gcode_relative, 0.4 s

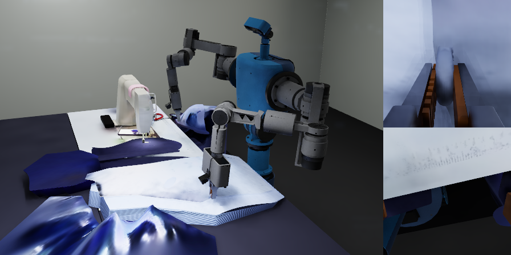R 279 -347 105, -13 0 -99, -24 -97 3, 68. L 403 409 70, 5 -6 -100, 2 -100 6, 8. Camera 944 1677 822, -32 -88 -34, -94 34 0

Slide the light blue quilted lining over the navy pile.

T1 G91 G1 X0.0 Y0.0 Z0.0 A0.0 B0.0 C0.0 S67.8
T2 G91 G1 X6.1 Y-19.0 Z0.9 A-0.7 B0.1 C-0.4 S0.0
